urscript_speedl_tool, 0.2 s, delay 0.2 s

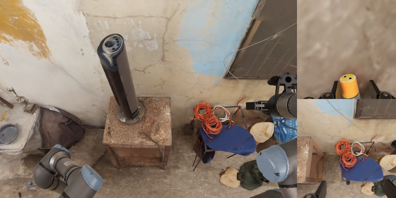R 412 688 380, 1 88 48, 100 0 -2, 88. L -616 1855 346, 0 100 0, -60 0 80, 50. Camera 1212, -2 85 52, 100 2 0

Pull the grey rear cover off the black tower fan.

speedl(in_tool([0.009, -0.065, 0.053, 0.16, 0.06, 0.09]), a=5) # right
rq_move(0) # right
speedl(in_tool([-0.021, 0.008, -0.122, 0.08, -0.06, -0.03]), a=5) # left
rq_move(110) # left
